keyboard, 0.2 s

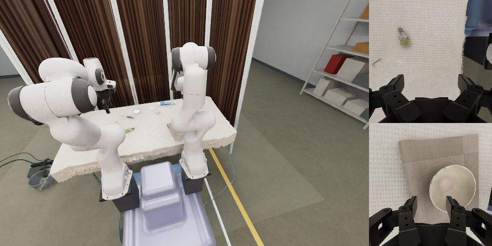R 13 737 1097, 5 98 -19, 25 -20 -95, 45. L -522 566 874, 0 100 -1, 25 -1 -97, 85. Camera 874, -1 62 78, 100 1 0

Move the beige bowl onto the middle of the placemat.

R> d1 f28 s5
